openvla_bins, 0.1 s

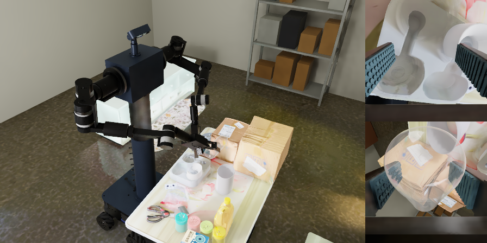R 163 159 1705, 65 37 66, -75 24 61, 59. L 91 206 1994, 8 96 27, -14 28 -95, 74. Camera 1400, 0 -83 -56

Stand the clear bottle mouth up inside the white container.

128 128 128 128 128 128 160 142 110 113 113 99 129 229
